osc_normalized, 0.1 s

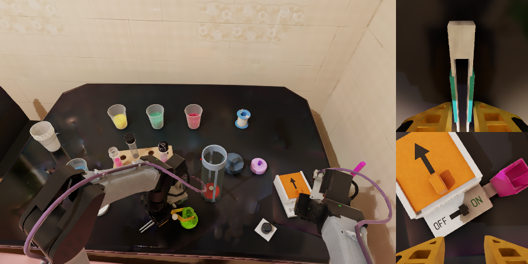R 260 -335 81, 47 -14 -87, -29 -96 0, 30. L 229 114 15, -9 9 -99, -72 -69 0, 15. Camera -61 -31 788, 64 4 -77, 7 -100 0

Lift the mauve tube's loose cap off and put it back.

[-0.012, 0.036, 0.019, 0.015, 0.012, 0.025, 0.35, -0.006, 0.024, 0.041, 0.009, 0.014, 0.003, 0.71]
